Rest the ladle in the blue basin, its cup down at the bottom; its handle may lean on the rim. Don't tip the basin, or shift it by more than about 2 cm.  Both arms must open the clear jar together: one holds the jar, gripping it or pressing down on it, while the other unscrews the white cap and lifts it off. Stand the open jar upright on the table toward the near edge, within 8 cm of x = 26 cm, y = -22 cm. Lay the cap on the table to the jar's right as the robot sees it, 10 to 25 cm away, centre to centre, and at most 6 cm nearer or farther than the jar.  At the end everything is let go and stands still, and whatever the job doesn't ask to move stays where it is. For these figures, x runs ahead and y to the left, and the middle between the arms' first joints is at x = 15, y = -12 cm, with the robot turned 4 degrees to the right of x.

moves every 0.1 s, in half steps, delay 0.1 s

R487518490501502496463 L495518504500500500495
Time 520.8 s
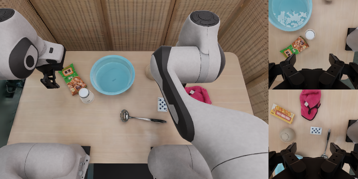C568 R545657325503600500503499400085e543572206 L418659326501600498499498400085e418570210

R475536481499502492463 L489536504500500500495
R454564465501504486467 L480564510
R445576460501506483476 L476578512502500501500
R438590453500506480485 L475580513
R432594451500508480495 L476574512504500501500
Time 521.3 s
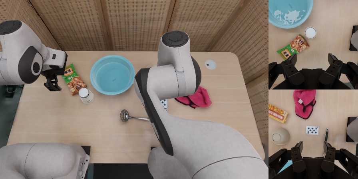C568 R535671317514599498499498400051e541572205 L414672328500600498500498400080e418568216

R431596452500508480500 L480558510
R430596454500506480500 L484548508
R431598455500508480500 L491532506
R433600456500508480500 L491524508
R444592462501506483500 L493514502
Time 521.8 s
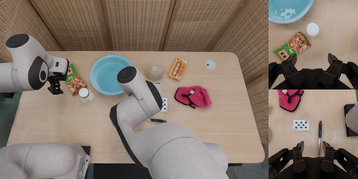C568 R518696303532595496492499400048e536568216 L410685330500600500500500400080e418565225

R453582472499506484500 L494510501
R469566484501504488500 L497504500
R474558491500502493500 L498502503
R490540497 L499502502
R497532500
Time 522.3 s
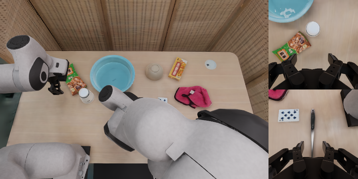C568 R508715296542591495488499401048e528565241 L410686330500600500500500400080e418565227

R499520504
R497514500
R497506500
R499502502
hold
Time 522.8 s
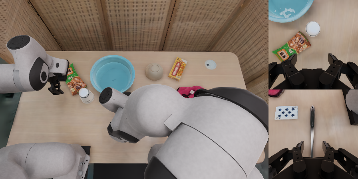C568 R508719296542591495488500401048e528565250 L410686330500600500500500400080e418565227

hold
hold
hold
R499520504500502500490
R501540506500502500490
R505548504499502502493
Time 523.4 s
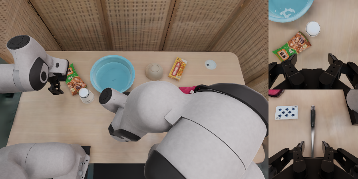C568 R508721297542591495488500401042e529565254 L410686330500600500500500400080e417565227

R513538503
R513520503
R506514499
R503510500500500500462
R502506501500500500462
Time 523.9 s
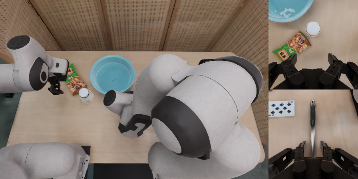C568 R510728297541591494487500401036e533569271 L410686330500600500500500400080e417565227

R502502501501498498465
R500500500501498498475
R501500498498500499484
R503500500498502499489
R503486500498500499489
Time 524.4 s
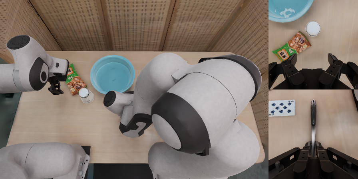C568 R510729297542591494487500401011e532568268 L410686330500600500500500400080e417565227

R500474500500500500489
R500442500
R501420498
R502444497
R499482494
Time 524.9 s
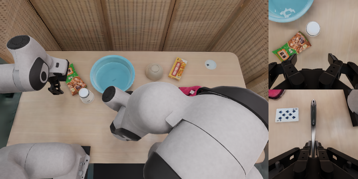C568 R511717298542591496488501401011e528565251 L410686330500600500500500400080e417565227

R500512493
R502506504
R499494504
hold
hold
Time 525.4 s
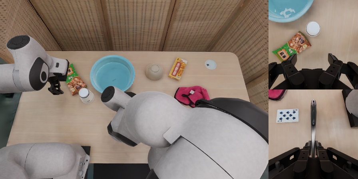C568 R510717297542591495488500401011e527565245 L410686330500600500500500400080e417565227

hold
hold
R499476502498502499490
R499452502497506498490
R485418519494520491490
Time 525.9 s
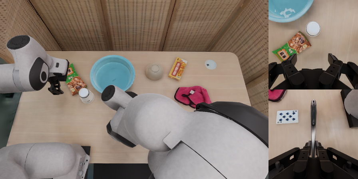C568 R511714297542590493486499401011e527565245 L410686330500600500500500400080e417565227

R473406532491532486490
R449422569483542482490
R435444594482544481490
R424474608482546481490
R423482607486544479490
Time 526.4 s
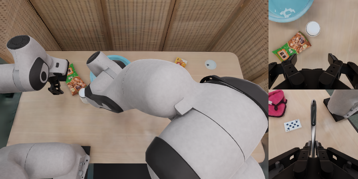C568 R498696315546581464449492414011e530570265 L410686330500600500500500400080e417565227

R420490605487542477490
R418494604487542477490
R423512607486544479490 L510510500
R427524608486544479490 L523518500
R438544584485538481490 L546532500
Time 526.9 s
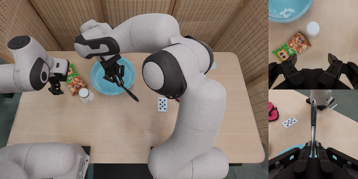C568 R481698338541569440421494439011e529594305 L411687330500600500499500400080e418565228

R447556565486534482490e427642555 L557538501
R468560538491526488490 L557540501
R484552521496518492490 L552538502
R496532505498508496490 L540528500
R499526502 L534522498
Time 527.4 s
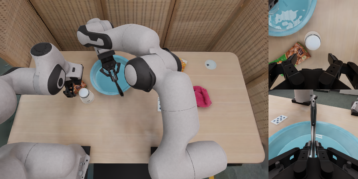C568 R472712350531559425408499461011e517622317 L423696330500600500499500400080e418563236

R498520499e478504493 L523516500
R499512502e474498491 L520514500
R499502502 L513508500
R497498500 L510504500
L506502499
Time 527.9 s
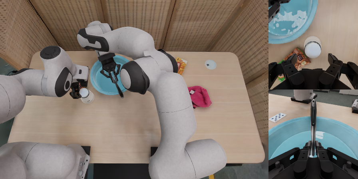C568 R472716350532558425408499460011e514624316 L428700330500600500499500400080e419563240

L504502501
hold
hold
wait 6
L498520499502500501494
L497542498502500501494
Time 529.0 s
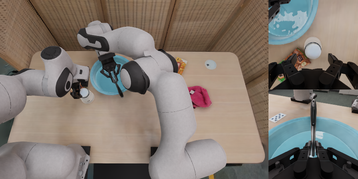C568 R472716350532558425408499461011e514624316 L429701330500600500500500400079e419563241

L497550498500500500495
L496540502
L499522504
L499516502
L499510502502502501460
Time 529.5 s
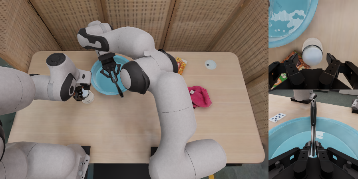C568 R472716350532558425408499461011e514624316 L429711329500600500500500400073e420563251

L499504502502502501460
L497502500499500502460
L497500500499500502460
L497500500499500502460
L498500499500500500460
